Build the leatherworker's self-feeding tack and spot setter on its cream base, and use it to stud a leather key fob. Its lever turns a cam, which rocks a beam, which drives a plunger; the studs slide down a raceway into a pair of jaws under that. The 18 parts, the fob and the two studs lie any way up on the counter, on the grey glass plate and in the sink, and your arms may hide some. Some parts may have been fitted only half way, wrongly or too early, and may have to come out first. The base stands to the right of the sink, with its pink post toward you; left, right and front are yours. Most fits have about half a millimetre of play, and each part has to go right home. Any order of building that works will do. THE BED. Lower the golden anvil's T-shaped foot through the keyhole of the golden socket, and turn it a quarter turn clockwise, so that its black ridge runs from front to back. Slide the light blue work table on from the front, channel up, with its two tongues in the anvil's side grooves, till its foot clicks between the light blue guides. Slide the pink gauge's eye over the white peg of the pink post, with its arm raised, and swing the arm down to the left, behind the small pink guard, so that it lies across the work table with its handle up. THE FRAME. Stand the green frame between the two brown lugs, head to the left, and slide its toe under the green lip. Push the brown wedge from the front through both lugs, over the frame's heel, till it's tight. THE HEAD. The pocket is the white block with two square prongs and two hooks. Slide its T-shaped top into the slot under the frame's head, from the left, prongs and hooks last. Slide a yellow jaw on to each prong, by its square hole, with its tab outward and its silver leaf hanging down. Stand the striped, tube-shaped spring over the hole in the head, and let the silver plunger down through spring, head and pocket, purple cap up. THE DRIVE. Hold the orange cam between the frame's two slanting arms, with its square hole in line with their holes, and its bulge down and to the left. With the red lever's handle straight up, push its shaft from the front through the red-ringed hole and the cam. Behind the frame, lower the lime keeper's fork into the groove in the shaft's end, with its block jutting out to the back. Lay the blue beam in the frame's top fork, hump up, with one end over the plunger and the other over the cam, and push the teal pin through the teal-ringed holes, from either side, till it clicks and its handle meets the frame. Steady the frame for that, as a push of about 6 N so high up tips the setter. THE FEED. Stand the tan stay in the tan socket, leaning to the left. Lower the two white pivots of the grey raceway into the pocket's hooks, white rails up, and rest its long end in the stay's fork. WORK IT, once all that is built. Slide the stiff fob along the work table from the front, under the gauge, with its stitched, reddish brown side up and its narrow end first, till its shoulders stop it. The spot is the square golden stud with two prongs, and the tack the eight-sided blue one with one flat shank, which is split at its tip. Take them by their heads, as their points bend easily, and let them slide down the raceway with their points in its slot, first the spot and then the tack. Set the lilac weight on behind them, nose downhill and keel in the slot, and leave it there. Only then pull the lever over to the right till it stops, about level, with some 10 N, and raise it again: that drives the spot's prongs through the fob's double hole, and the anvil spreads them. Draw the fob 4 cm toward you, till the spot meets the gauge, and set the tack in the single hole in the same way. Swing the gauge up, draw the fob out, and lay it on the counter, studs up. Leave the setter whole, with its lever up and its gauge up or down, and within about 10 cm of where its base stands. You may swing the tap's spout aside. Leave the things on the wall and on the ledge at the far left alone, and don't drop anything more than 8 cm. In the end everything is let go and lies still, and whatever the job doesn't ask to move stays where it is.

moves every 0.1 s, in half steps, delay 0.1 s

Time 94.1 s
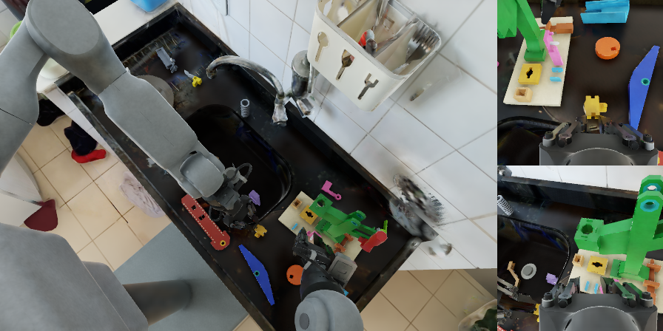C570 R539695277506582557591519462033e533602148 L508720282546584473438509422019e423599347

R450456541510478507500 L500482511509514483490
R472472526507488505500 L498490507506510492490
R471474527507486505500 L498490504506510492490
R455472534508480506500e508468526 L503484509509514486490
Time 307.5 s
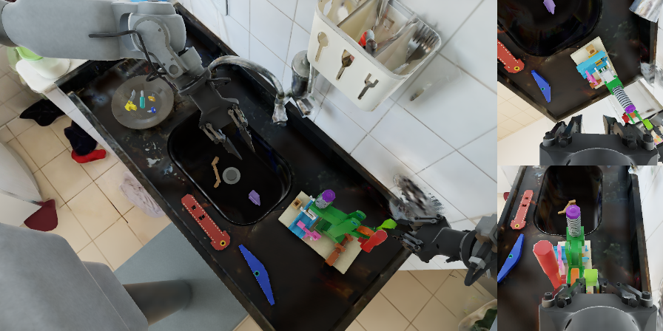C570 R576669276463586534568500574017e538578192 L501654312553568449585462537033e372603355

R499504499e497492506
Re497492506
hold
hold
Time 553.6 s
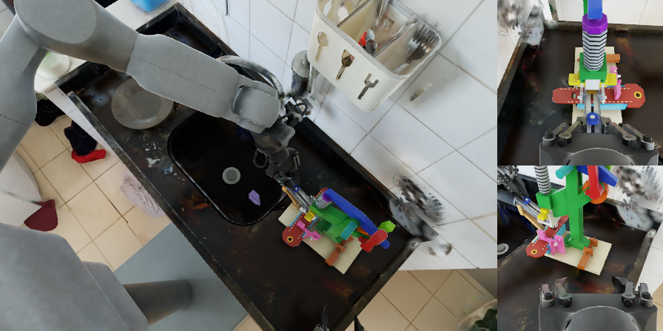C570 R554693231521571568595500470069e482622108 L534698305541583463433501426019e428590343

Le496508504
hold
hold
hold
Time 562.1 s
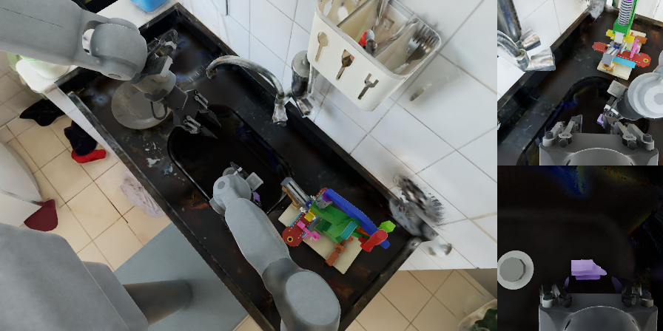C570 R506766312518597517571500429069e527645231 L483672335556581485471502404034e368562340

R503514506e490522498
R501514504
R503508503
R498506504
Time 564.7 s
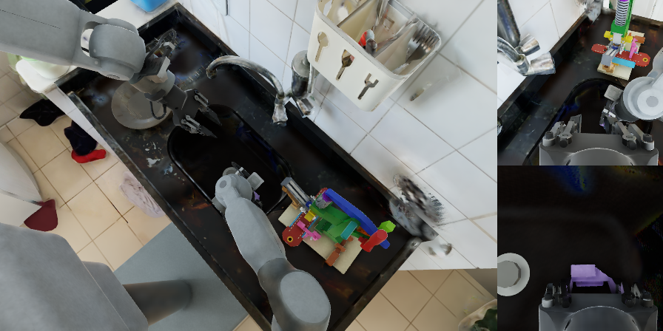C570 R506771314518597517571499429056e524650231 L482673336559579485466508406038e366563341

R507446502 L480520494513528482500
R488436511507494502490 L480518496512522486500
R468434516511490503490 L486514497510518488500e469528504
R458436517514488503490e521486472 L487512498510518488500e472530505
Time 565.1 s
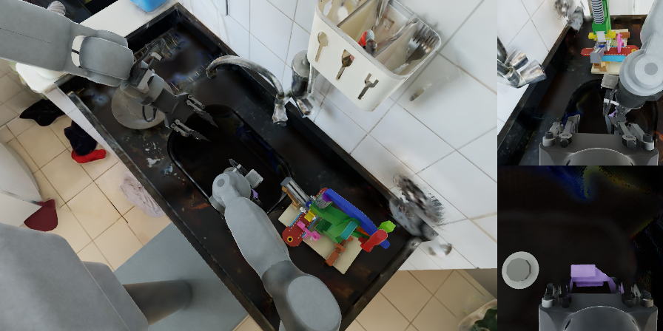C570 R504761314517597519573501431056e527646229 L479676336565574482451522416041e360568342

R475456512510492502490e514496476 L492510497506510492500
R474458508511492503490 L490512495505510493500
R466450507511490503490 L490512495507516490500
R456436514515488505490 L486516499509518489500
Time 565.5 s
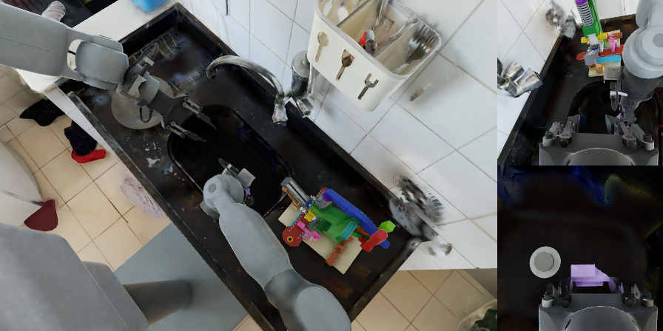C570 R496752316513595527577507437056e530644225 L477678335568570479444531423041e355572342

R475454515510492502490 L490512501506510492500
R477456510510492502490 L491510503506508492500
R467446511511490503490 L490510498509514489500
R455434517515486505490 L487514498509518489500
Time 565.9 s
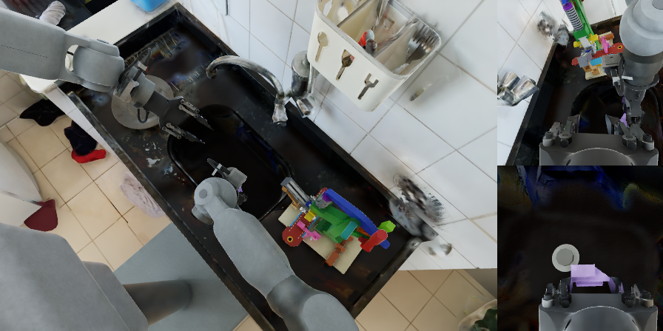C570 R489743318508594534581514443056e532642223 L476679335571566476440540431041e353575343

R474454513511492503490 L491512503505510493500
R476456509510492502490 L491512505506510492500
R467446511513490502490 L490512501509514489500
R455434517517486503490 L487516501509516489500
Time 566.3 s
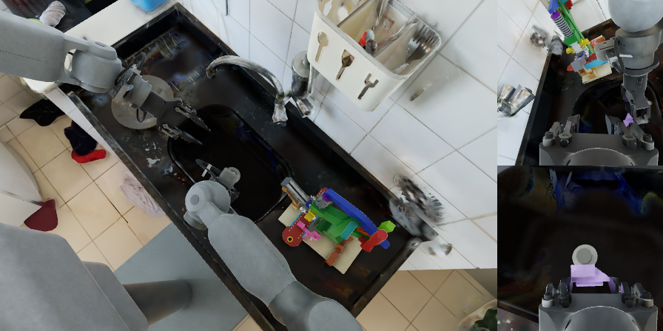C570 R482734319503591542585520450056e534639221 L474681335573563472436548440041e350578343

R474454513511492503490 L493510501507510493500
R475456512510492502490 L493510504507510493500
R467446514513490502490 L490512501509514489500
R453434517515486505490 L487516504509516489500e481534504
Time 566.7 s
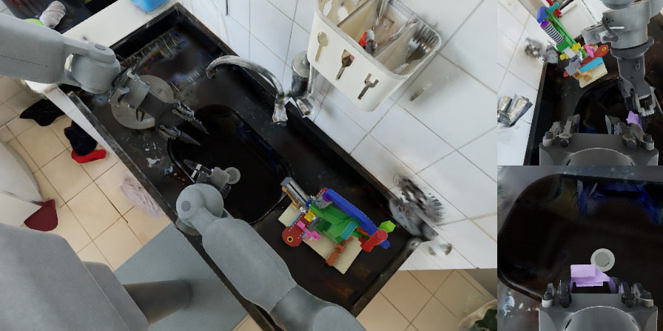C570 R475725321498587549587525458056e535637220 L472683335574560469434556450041e349581343

R473454512511492503490 L491512503505510493500
R474454510510492502490 L494508503506510492500
R466446513513490502490 L493508501509516489500
R454432518515488505490 L489514502510516488500
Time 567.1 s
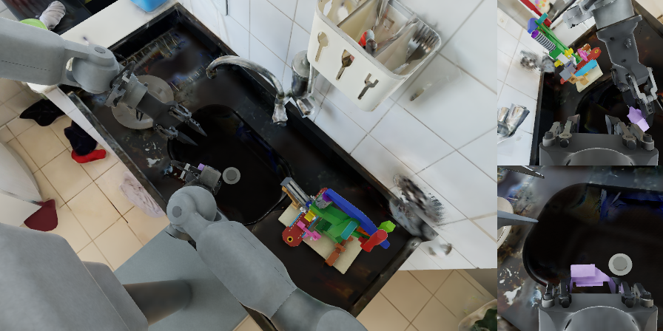C570 R467716323492584554589530467056e536635220 L470685335574557464433563461041e346586344

R470454512511492503490 L494508505506510492500
R493476507506496500490 L490512501509514489500
R503492503 L489514502515524484500e486538502
R504494504 L481520504515526481500e487542504
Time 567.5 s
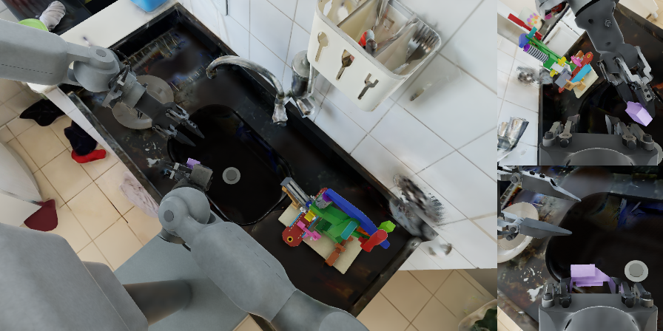C570 R462710325488580558590533473056e536634220 L468687335574553459435571474041e345590345

R503494503 L486518508516524479500
R503494503 L484520506516524482500
R503494503 L483520505516526482500
R503496503 L483520505515526481500
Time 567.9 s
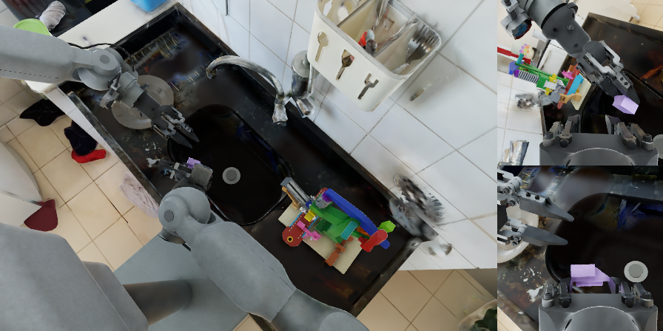C570 R462709325488580559590533473056e536634220 L464691335572548450442582496041e345596346

L481522506515526481500
L481522506516526482500
L484520506516526482500e538500517
L491512505509514489500e538486514
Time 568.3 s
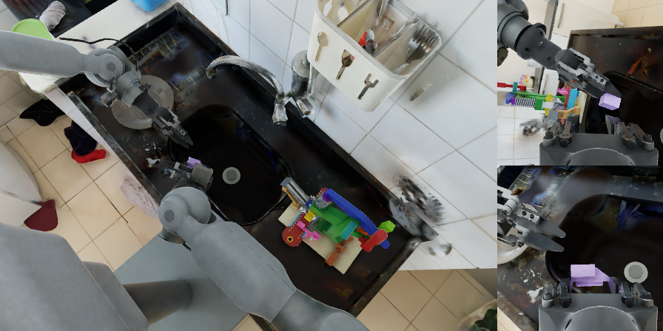C570 R462709325488580559590533473056e536633220 L461694335568544442456588516041e348600348

L488516505509514492500
L487514501512518489500
L490514504512516489500
L496508504505508493500e534482510
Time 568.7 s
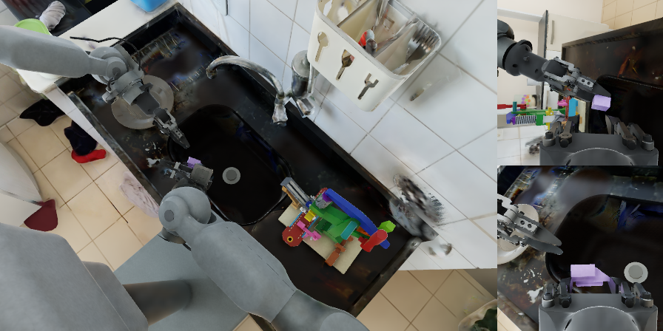C570 R462709325488580559590533473056e536633219 L458697335564544437466590528041e355599350

L494508503505508493500e542478510
L490510501507512493500
L489512502507512493500
L491512503509512492500
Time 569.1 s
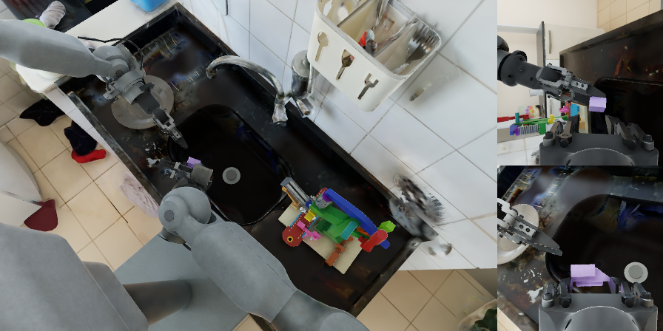C570 R462709325488580559590533473056e536633219 L457698335561543434473590534041e361596352

L494508503507508493500e531490507
Le525488504
L497504500
hold
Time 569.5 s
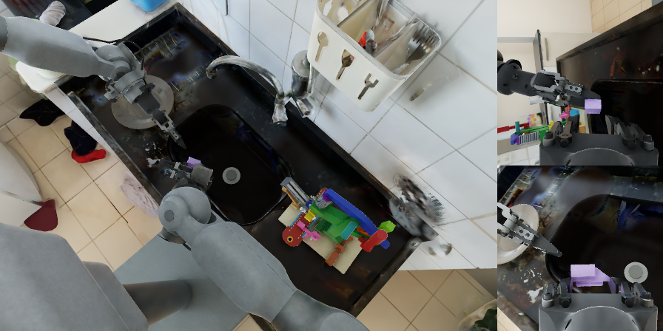C570 R462709325488580559590533473056e536633219 L456699335560543433478590538041e365595353

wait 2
L512510486
L521516475
L522516468
L519512474500500500500
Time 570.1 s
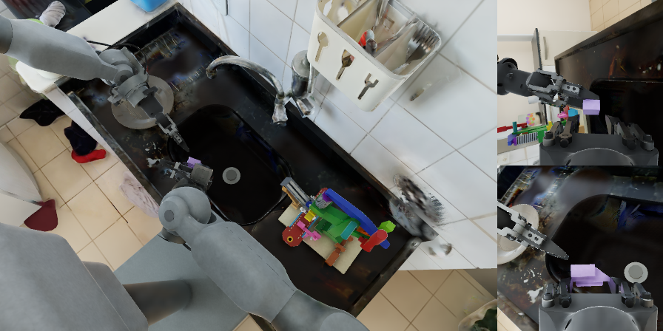C570 R462709325488580559590533473056e536633219 L459702333560544433478590539041e367596354

L515510478
L512508481
L509506483e518494502
L509506486500500500500e515494502
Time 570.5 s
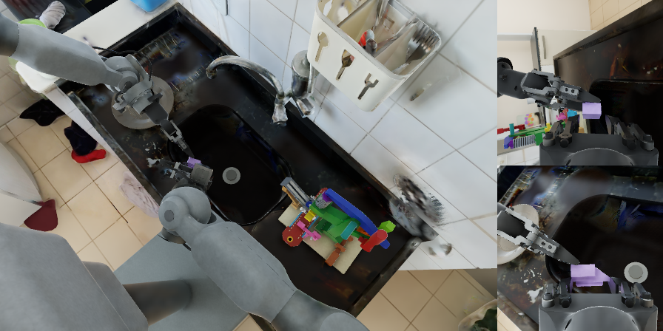C570 R462709325488580559590533473056e536633219 L462704330560544434478589539041e369597354

L506506486
L508506488
L508504488
L506502492
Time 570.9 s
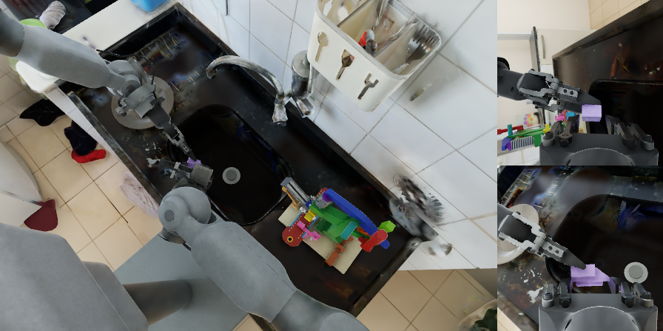C570 R462709325488580559590533473056e536633219 L463705328560544434477589539041e371597355

L503500494
L502500496
hold
L502498496
L502498496
hold
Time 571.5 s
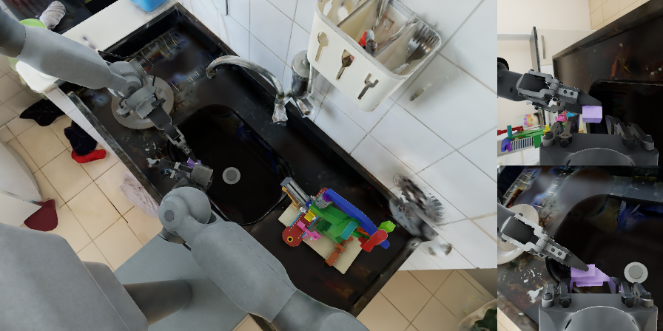C570 R462709325488580559590533473056e536633219 L464705327560544434477589539041e372597355

hold
hold
L500500500500500500460
L500500500500500500460
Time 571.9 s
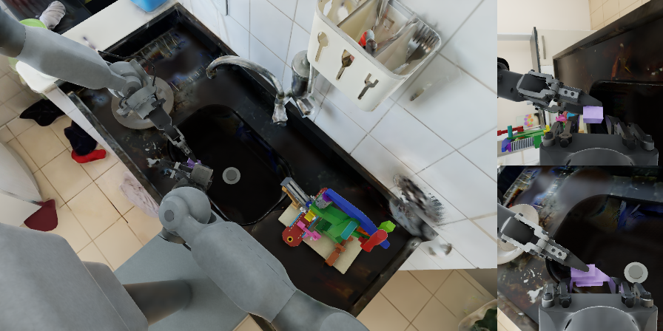C570 R462709325488580559590533473056e536633219 L464705327560544433477589539036e372597355

L500500500500500500470
L500500500500500500473
L500500500500500500473
L500500500500500500473
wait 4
R499500499500500500514
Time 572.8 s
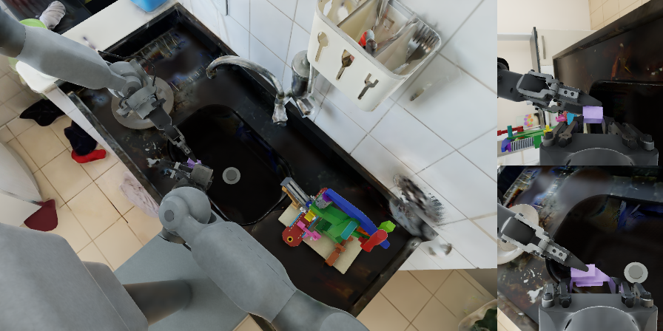C570 R463709325488580559590533473056e536633219 L464705327560544434477589539028e372597355

R499500499500500500513
R500500500500500500511
hold
hold
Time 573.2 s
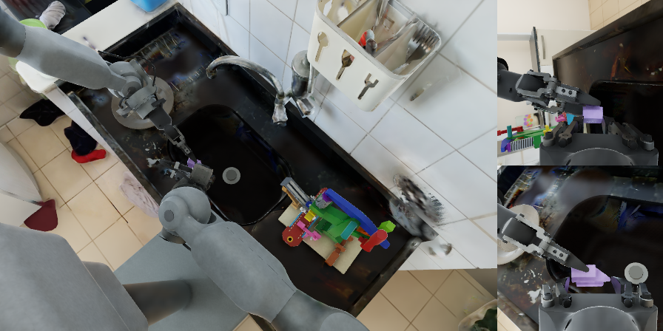C570 R462709325488580559590533473067e536633219 L464705327560544434477589539028e372597355

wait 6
R500488489
R504476480
R507454469
R510442461
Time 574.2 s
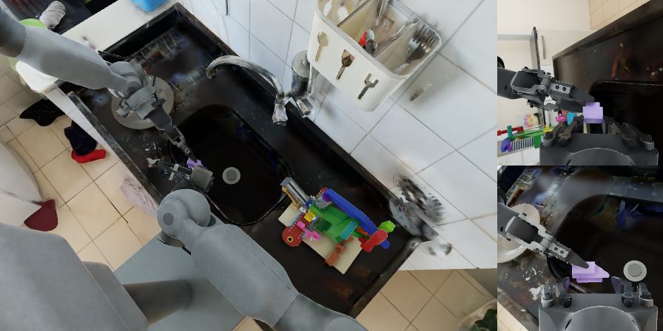C570 R463706322488580559590533473067e537632217 L464705327560544434477589539028e372597355

R508452471
R527474467502500496500 L488482511504508499490
R547490456502502493500 L475466520510518499490
R560496447502502493500 L473456536513522496490
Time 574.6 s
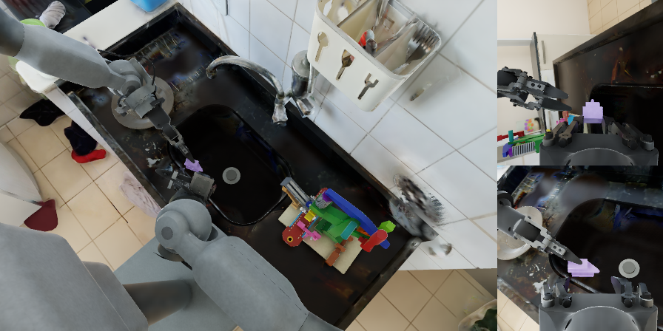C570 R466699316489580559591532473067e540628211 L461703327557545431479589541028e371596354

R538498465 L486472526509512497490
R540498463502502496500 L491472519510512499490
R546496455503502494500 L485460514510518499490e514456492
R557498444502502493500 L488444517513522496490e520448489
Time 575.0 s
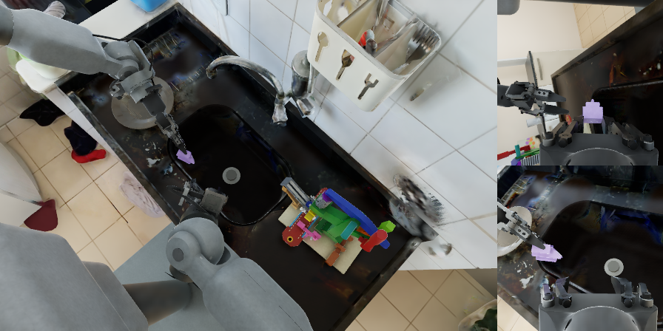C570 R474698308492579560592529473067e543625199 L457696331549549428486586549028e371590353

R538498465 L492468515510514499490
R539496466500502497500 L503464506509512497490
R545496458502500496500 L504452496511518498490
R559496446502502493500 L513434493514522495490
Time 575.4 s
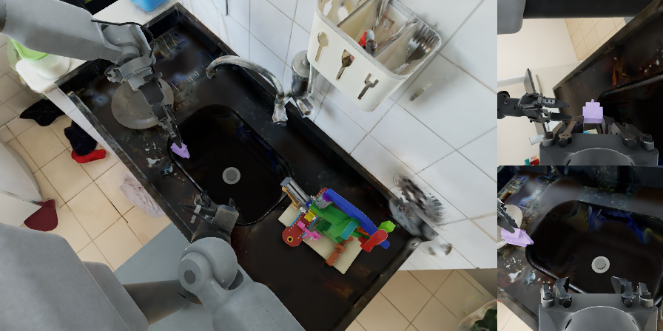C570 R482698300495579561593527473067e543623186 L456688332541553426494583556028e374583351

R540498463500504494500 L507458496509514497490
R538498465502504496500 L512456492509512497490e522458485
R544496456503502494500 L516446485511518498490e528446480
R557498444500502494500 L528426483514522495490
